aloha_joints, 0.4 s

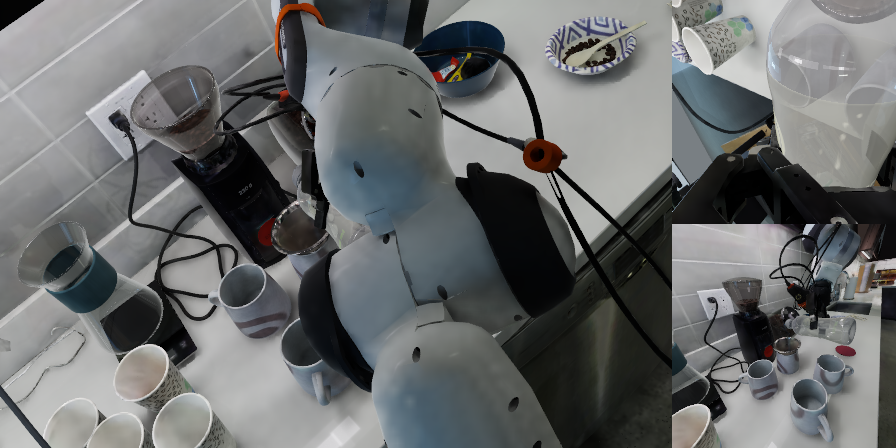R joints 33 46 -21 -60 41 59 151, 477 339 183, -76 20 -62, 44 -56 -71, 61. Camera -1 -1 846, 54 39 -75, 23 -92 -31
[0.583, 0.796, -0.362, -1.047, 0.714, 1.028, 2.630, 0.69]

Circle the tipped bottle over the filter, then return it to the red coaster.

[0.603, 0.625, -0.419, -1.340, 0.745, 1.252, 2.413, 0.23]
